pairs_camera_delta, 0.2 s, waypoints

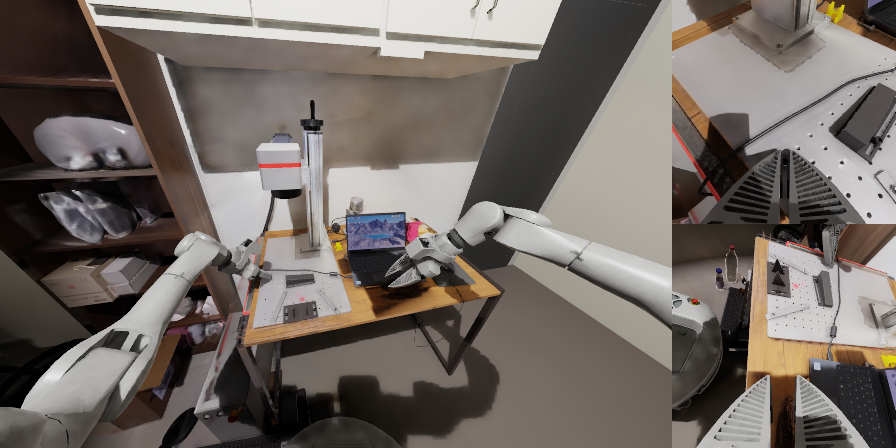R 190 192 661, -55 61 57, -16 -75 65, 27. L -297 224 840, 30 46 83, 83 30 -46, 7. Base. Camera 656, 0 -87 -50

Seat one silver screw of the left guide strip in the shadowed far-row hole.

R: position x=+0 y=+0 z=+0 rotation rx=+0.1 ry=+0.4 rz=+0.3 grip=-1 | L: position x=+0 y=+2 z=+2 rotation rx=-0.1 ry=-0.1 rz=-0.5 grip=-5 | base forward=+0 left=+0 turn_left=+0.0
